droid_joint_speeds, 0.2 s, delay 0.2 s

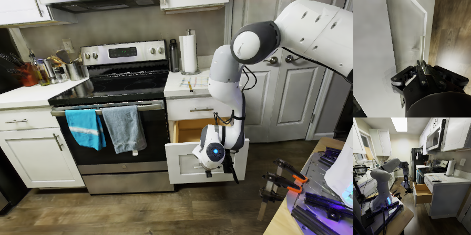R joints 9 62 2 -110 -119 145 81, 523 33 -360, 45 -41 -79, -57 54 -61, 13. Camera 59 607 321, 69 -58 -44, -67 -74 -7

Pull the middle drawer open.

[0.10, -0.03, 0.09, -0.13, 0.06, -0.13, 0.10, 1.00]
